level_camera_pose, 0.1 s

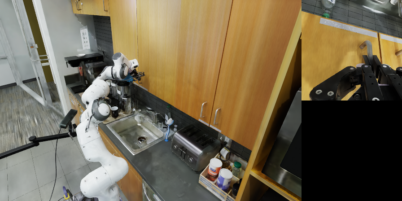R -102 536 1415, 39 71 59, -84 0 54, 10. Camera 1096, 0 46 89, 100 0 0
R475634604539571559416500554010

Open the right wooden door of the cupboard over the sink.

R474634603539571559416500554000
